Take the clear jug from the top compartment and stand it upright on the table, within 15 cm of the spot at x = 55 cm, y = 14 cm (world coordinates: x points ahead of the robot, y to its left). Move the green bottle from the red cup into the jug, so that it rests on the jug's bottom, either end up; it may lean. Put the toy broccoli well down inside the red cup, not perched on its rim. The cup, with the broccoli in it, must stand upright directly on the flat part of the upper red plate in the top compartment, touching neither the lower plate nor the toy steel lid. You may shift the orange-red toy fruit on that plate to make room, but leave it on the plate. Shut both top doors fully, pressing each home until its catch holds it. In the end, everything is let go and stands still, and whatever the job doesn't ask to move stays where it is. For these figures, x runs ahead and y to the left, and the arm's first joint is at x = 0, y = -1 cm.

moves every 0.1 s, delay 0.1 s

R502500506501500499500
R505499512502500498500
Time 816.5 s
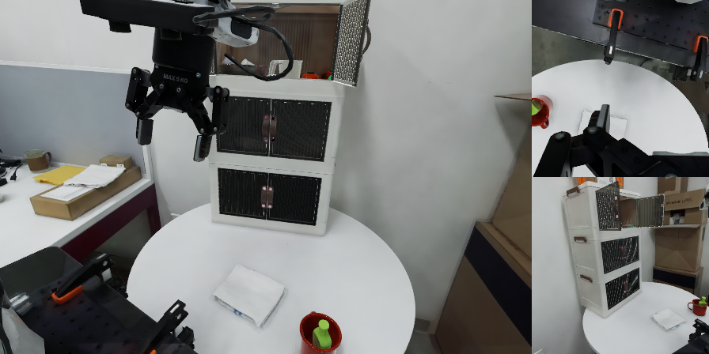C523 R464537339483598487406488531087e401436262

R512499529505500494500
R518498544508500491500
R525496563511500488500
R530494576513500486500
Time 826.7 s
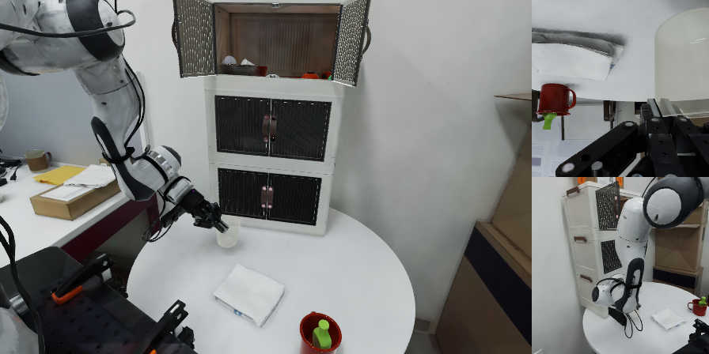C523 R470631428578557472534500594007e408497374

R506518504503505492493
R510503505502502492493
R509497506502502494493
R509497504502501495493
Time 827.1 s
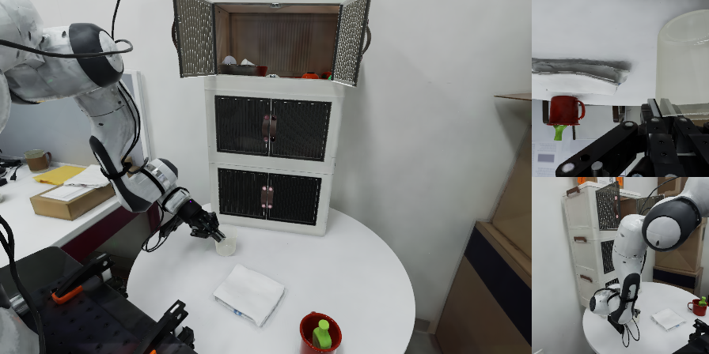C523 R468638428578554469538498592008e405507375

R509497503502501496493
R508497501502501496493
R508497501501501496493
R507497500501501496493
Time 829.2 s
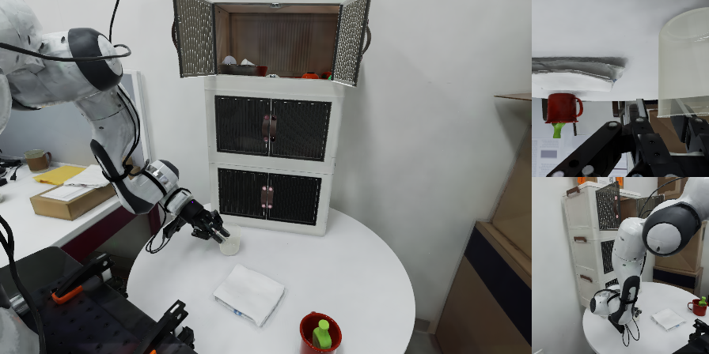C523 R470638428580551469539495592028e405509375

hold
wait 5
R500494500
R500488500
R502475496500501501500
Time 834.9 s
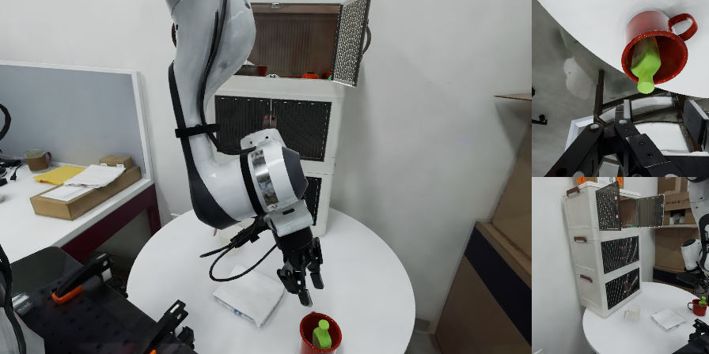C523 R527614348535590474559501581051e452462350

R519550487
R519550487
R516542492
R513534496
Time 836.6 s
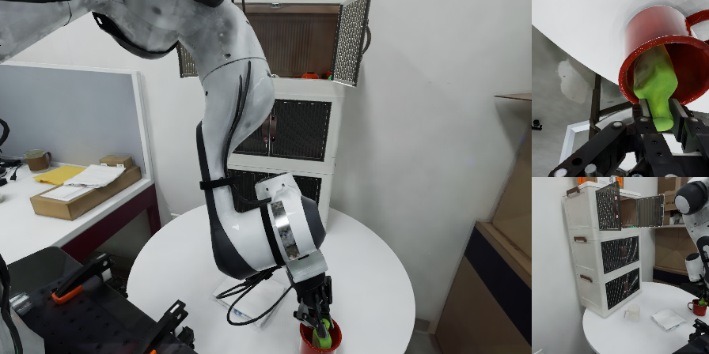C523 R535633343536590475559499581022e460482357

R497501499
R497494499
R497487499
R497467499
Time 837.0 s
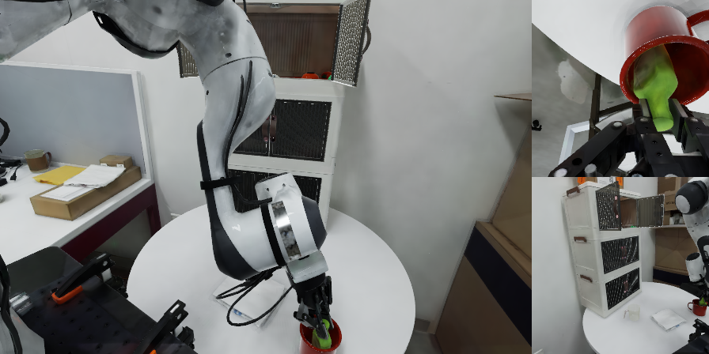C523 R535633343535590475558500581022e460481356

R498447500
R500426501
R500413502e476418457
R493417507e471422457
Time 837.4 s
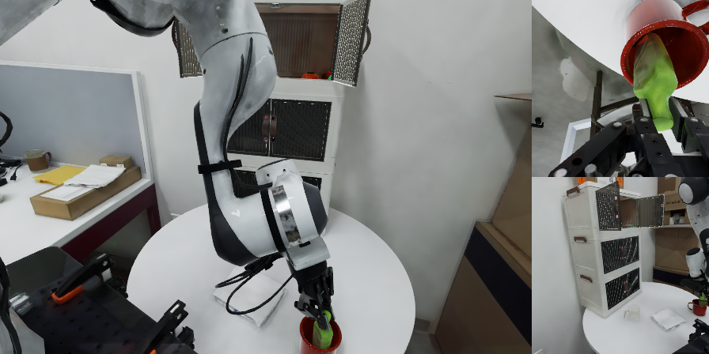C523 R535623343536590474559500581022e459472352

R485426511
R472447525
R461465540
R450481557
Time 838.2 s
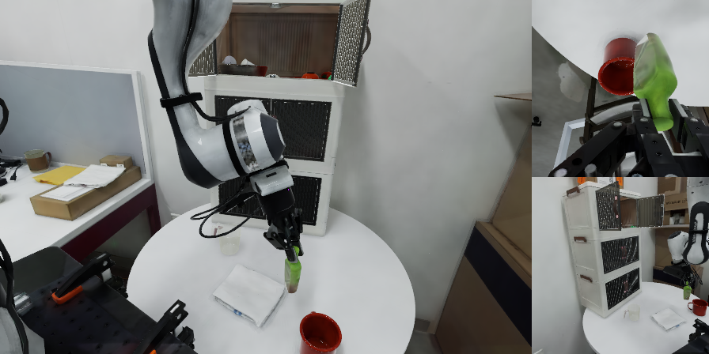C523 R517603369535591476557500582022e444451344

R452494575499503499490
R453495575499503499490
R454497575499503499490
R454501576499503499490
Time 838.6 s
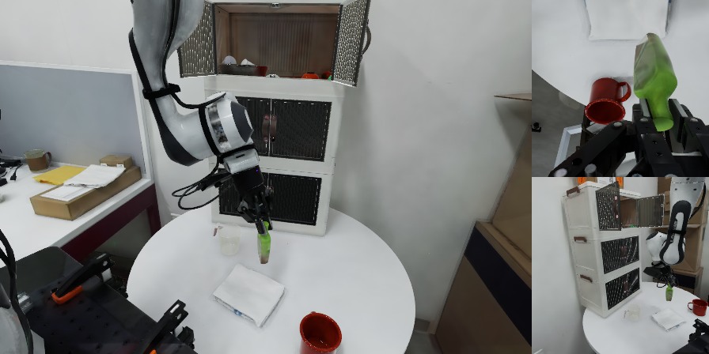C523 R500602392535591476557500582022e436452349

R454504577499503499490e471525531
R453506578499502499490e471530533
R452507580
R455507575498502499490
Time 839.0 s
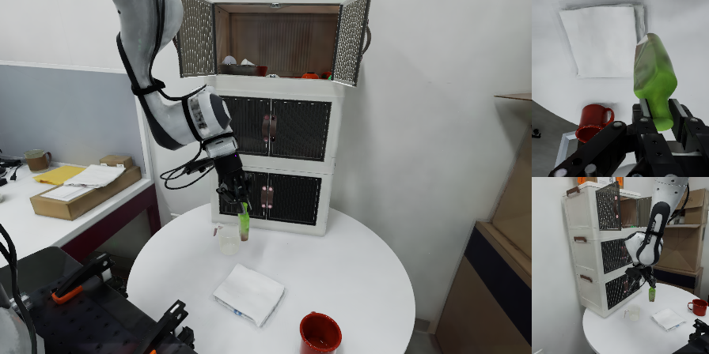C523 R485601415535591476557499582022e429457355

R459507570498502499490
R470507554498502499490
R478507540
R488506524
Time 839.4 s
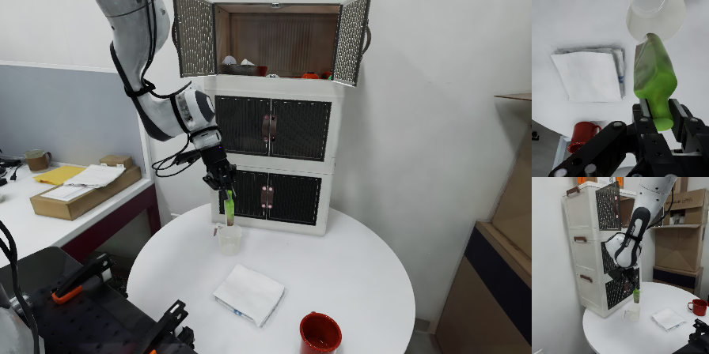C523 R473602435536590476557499582022e424465362

R493505513
R495503507
R494502504
R494501503
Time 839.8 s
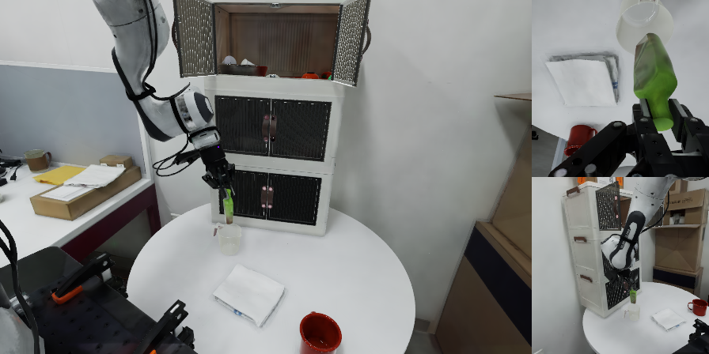C523 R472604437536590475558499582022e424468364

R494500502
R496500502
hold
hold
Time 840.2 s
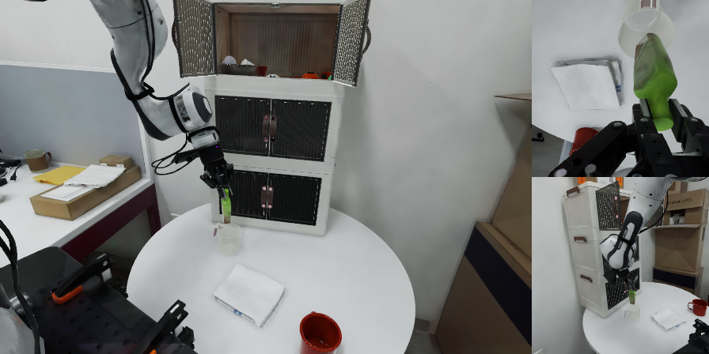C523 R470604438535590474559500581022e423469365

R503500499
R503499499
R502499499
hold
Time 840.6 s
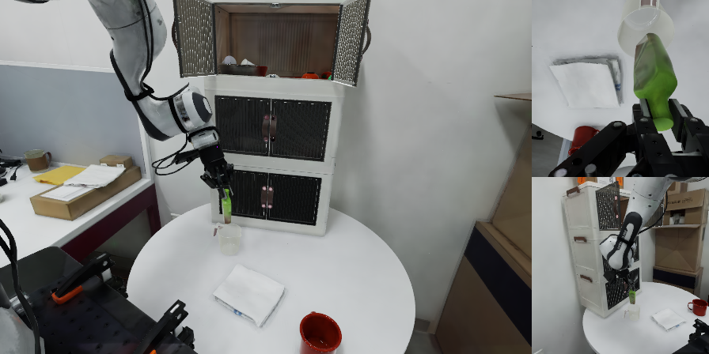C523 R471604438536590474559500581022e422469365

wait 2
R499506500
R499512500
R500527501
R501541502
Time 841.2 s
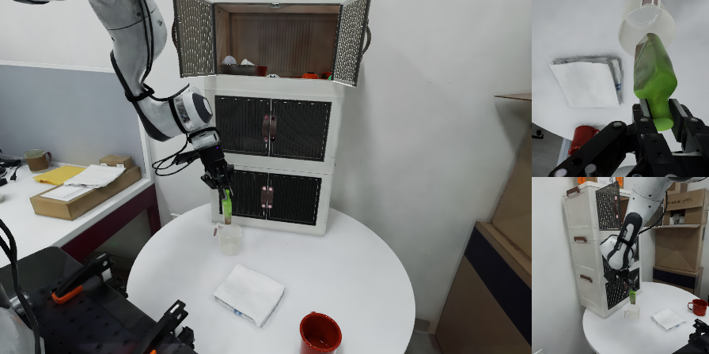C523 R471605437536589473558501581022e422472366

R502553505
R504559506
R504555507
R504548508503502500490
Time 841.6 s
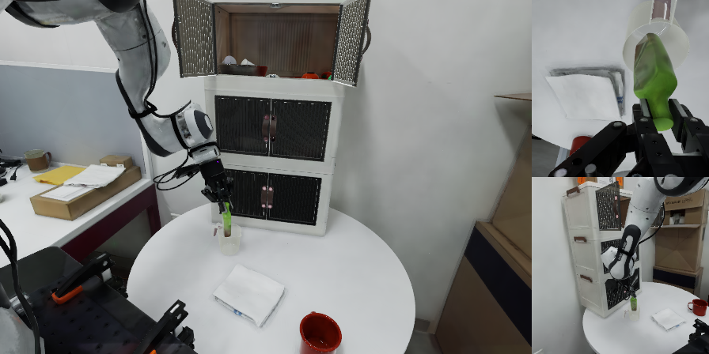C523 R471620436536589472557502582022e422480370

R503537509503502500490
R502528509503502500490
R501517508504502500490
R500510507504502500490
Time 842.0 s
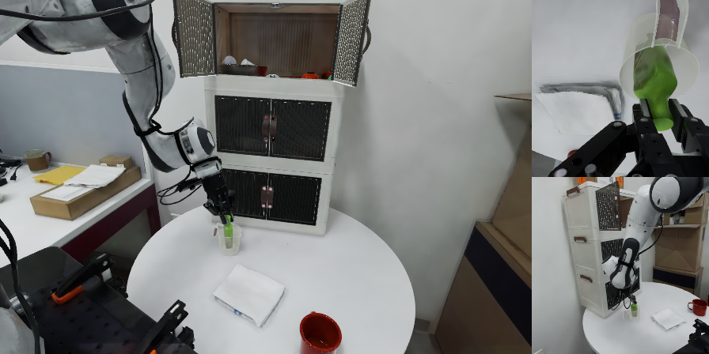C523 R472628437536589472557502582022e423487372

R500506506503502501526
R500504505503502501526
R500503504503502501526
R499504503503502501517
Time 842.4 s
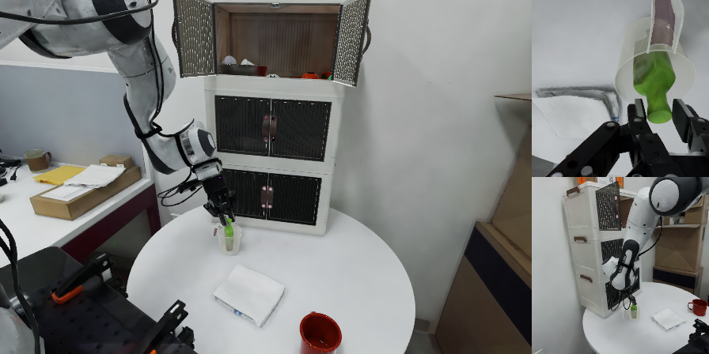C523 R472629438536589473557501582040e423488373

R498504502502502501508
R498504501
R499502501
hold
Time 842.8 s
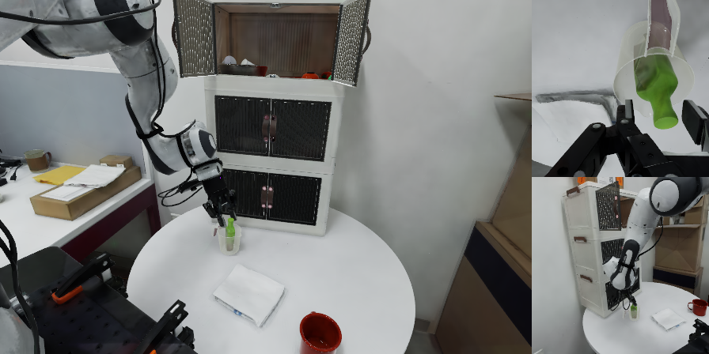C523 R472630438535590474559501581048e424489373

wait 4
R501493500
R501485500
R505466499500498499500
R509447497500496499500
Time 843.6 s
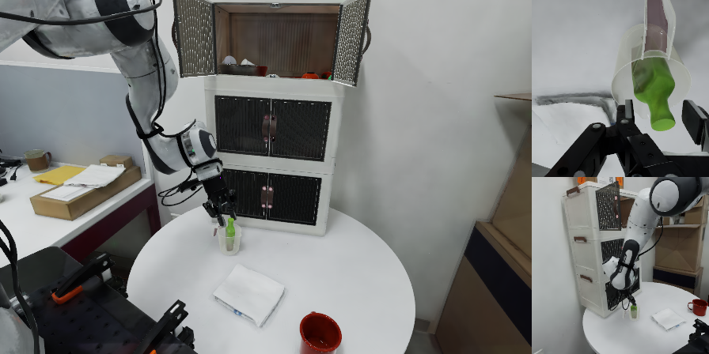C523 R472630439535590475559500581048e424488372

R523435493500490498500
R534429487499484498500
R550430481498475497500
R560434478499469497500e509443470
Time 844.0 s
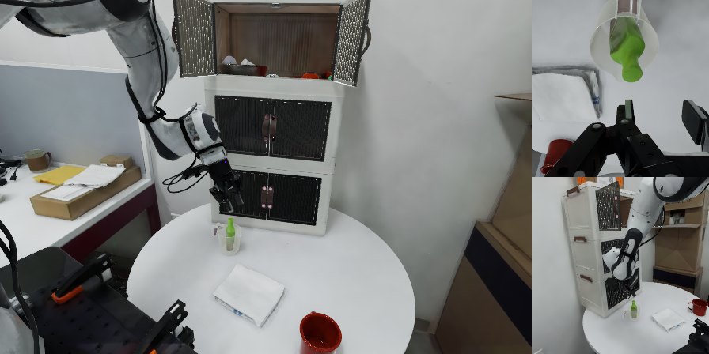C523 R480614443540589480550496586048e426479369

R566438476499466496500
R567439475499464496500
R565439477499463496500
R563438478499463497500
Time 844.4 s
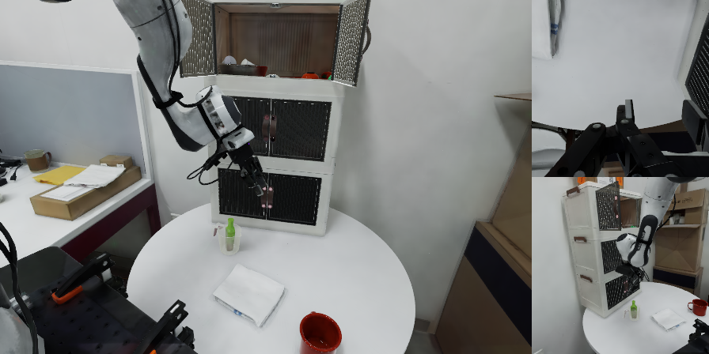C523 R502597441550587497519493598048e431467362

R560434481499463496500
R557430484498463494500
R548423490497465492500
R539418495496466490500
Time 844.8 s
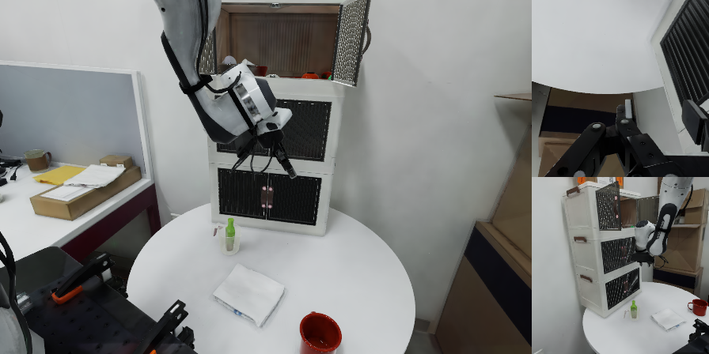C523 R525578439553583516482492598048e440457352

R522413502495470488500
R510409507495473486500
R493408513494479484494
R482409517494483483494
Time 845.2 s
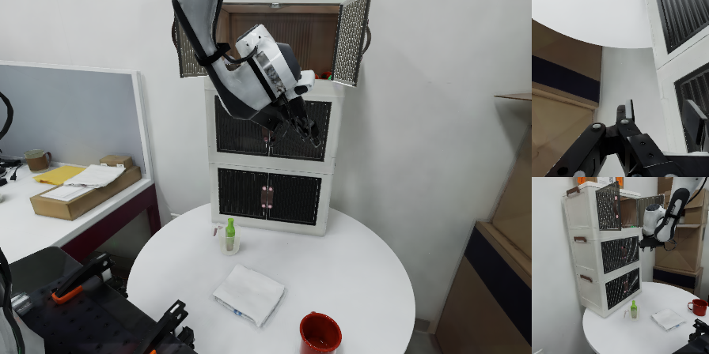C523 R536553441557577530454499589048e444449342

R471412518493489482493
R466414518492493481500
R467417519492496481500
R470419519494498481500
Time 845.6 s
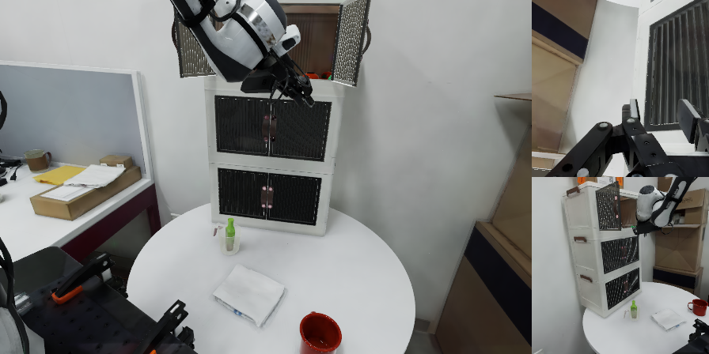C523 R528526450566567535444512582040e436442335

R486434521494499483500
R500447523494500484500
R521468527494501487500
R536484533493502488500
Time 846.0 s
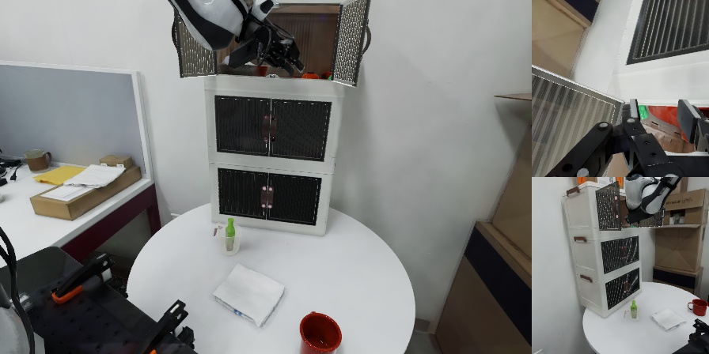C523 R522506458575557534445524580040e431439333

R547500538493502490500
R552510541493503492500
R554515541493503494500
R553515541493503494500
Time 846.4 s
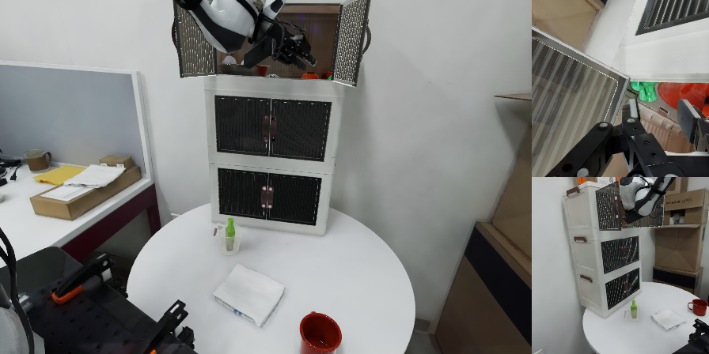C523 R534504466581551530450532580040e434447343

R543511536494502495500
R533508531495501496500
R519503522497500498500
R510499515
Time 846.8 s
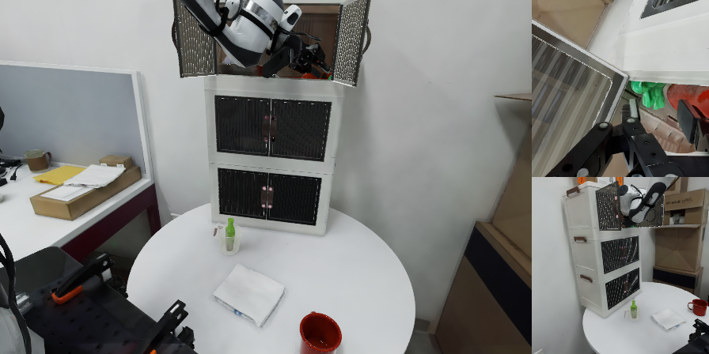C523 R546509475583549526453537580040e441459353

R503497508
R500497504
R499498502497500500500
R498499502497500500500
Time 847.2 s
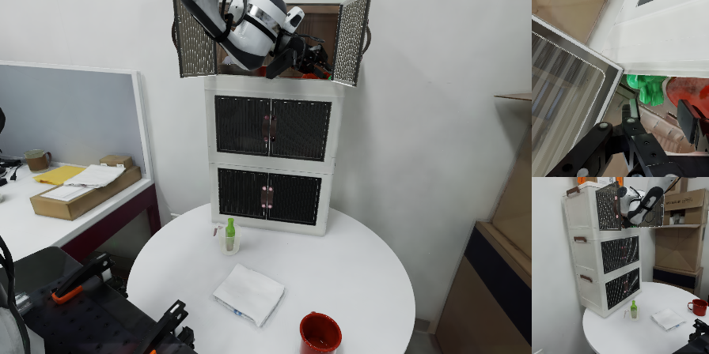C523 R548508477584548526454538580040e442463356

R498500502
R498501501
hold
hold
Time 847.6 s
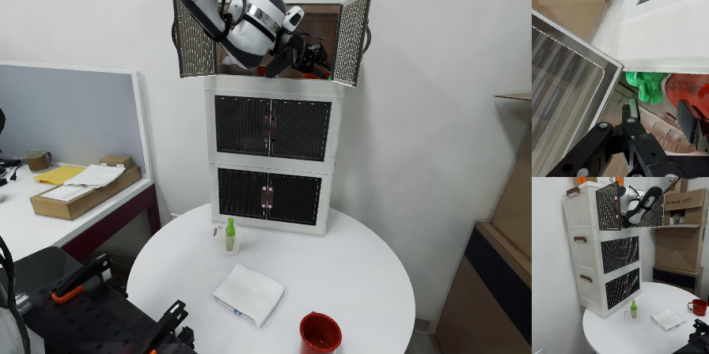C523 R548508477584549525453539579040e442463356

hold
hold
hold
hold
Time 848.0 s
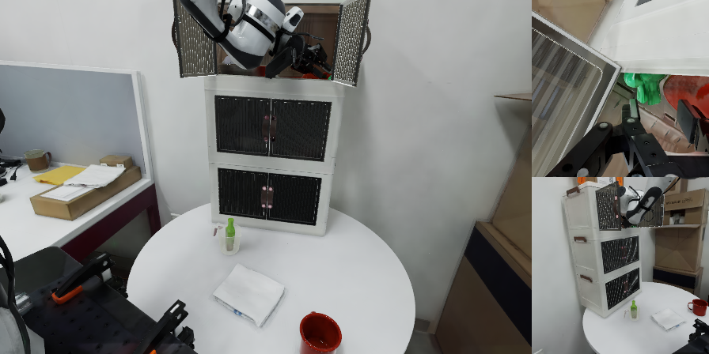C523 R548508478584549525453540579040e442464356

hold
R501499499
R504500500
R506501501
R510503503
R514505504
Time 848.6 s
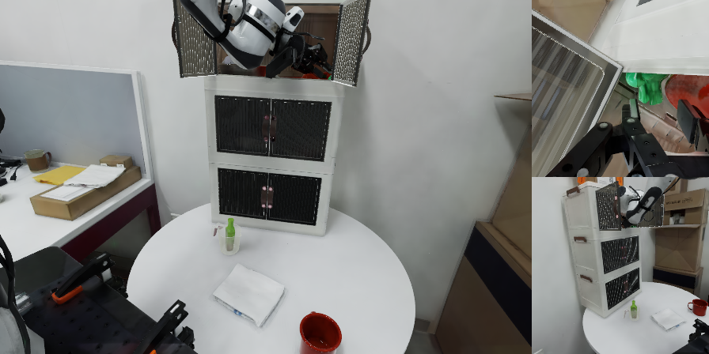C523 R548508477584549525454540579040e442464356

R517507506
R520508506
R519507507
R517506507
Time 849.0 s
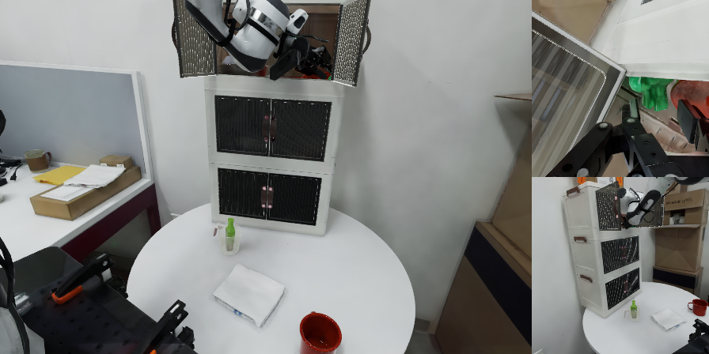C523 R552510478584549524454540579040e444467358

R511503507
R507502506
R506501503500499501460
R505501502500499501460
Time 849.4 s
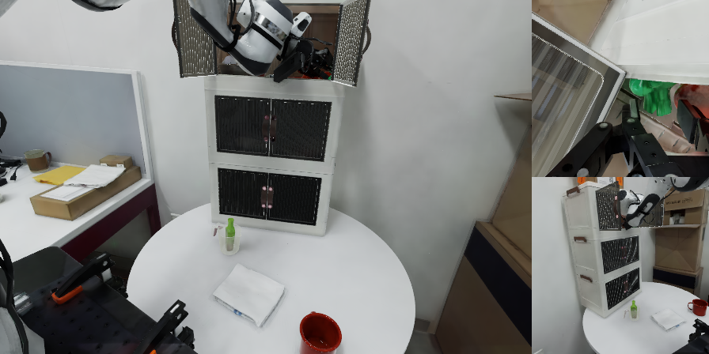C523 R554511479584548524454540579038e446470359

R504501502500500501464
R503501502501500501472
R501501502501500501472
R500501501500500500472
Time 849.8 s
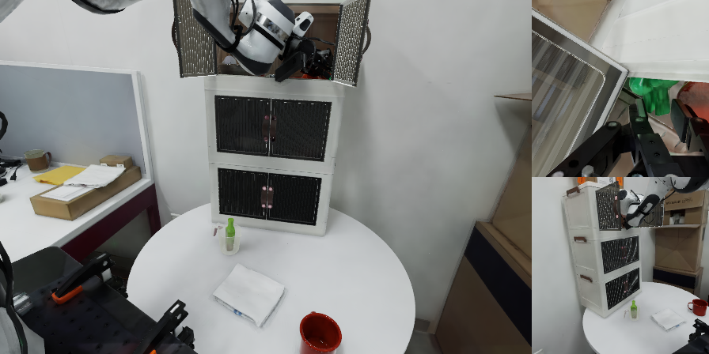C523 R556511479584549524454540579029e447471359

hold
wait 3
R498496500500499497490
R498491500501498495490
R495479500502496489490
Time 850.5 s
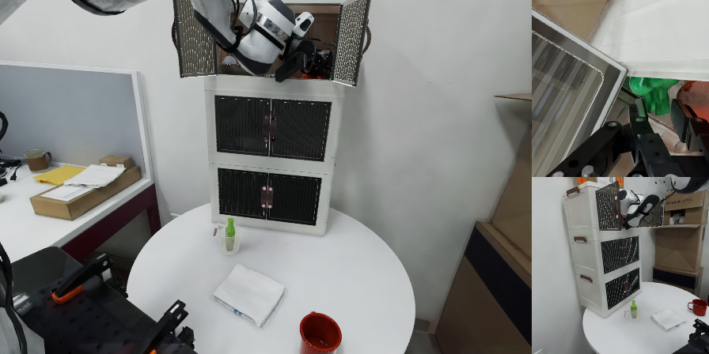C523 R556511480584549525454540579028e447472359

R494468499504495484490
R489463496506495482490
R483463492507495483490
R472470489508493490490
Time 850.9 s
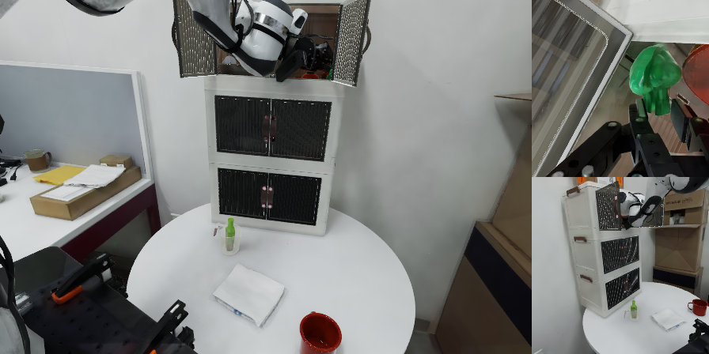C523 R555503483589534530457545578028e444470359

R463477486508490498490
R457486475506489507490
R455491464505490512490
R454497444504492520490
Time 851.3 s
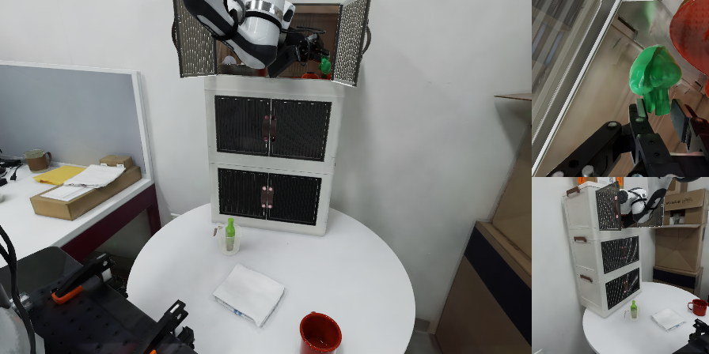C523 R545495483588526540452543577028e437461356

R453502428503493525490
R453510420500493528490
R450516418497493530490
R450521426495492529490
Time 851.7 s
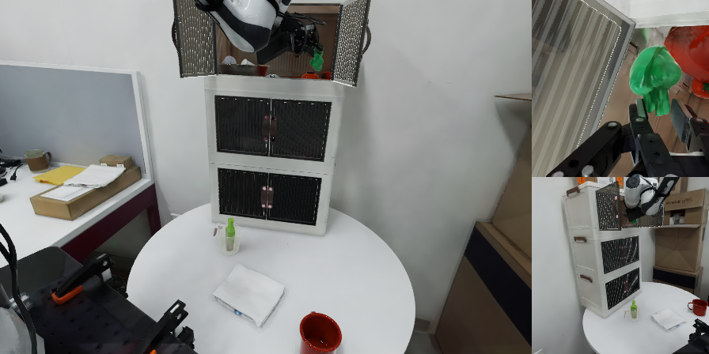C523 R537493469579541545442531575028e434447343

R451523434493491526490
R455525443492490523490
R460526448492490521490
R464527450491491520490
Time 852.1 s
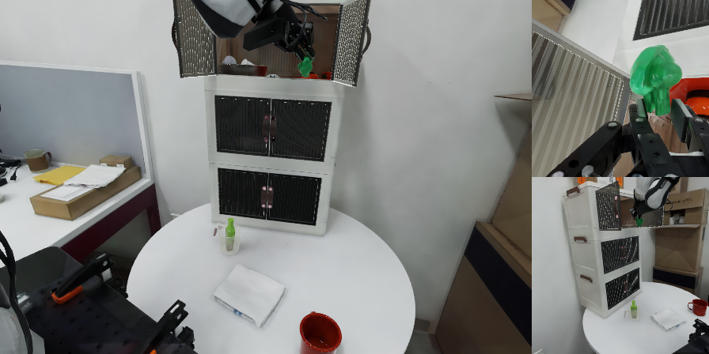C523 R528499454563562546430520569028e433437327

R467528450490491520490
R466531447490491521490
R466533444490490521490
R468542438492489522490
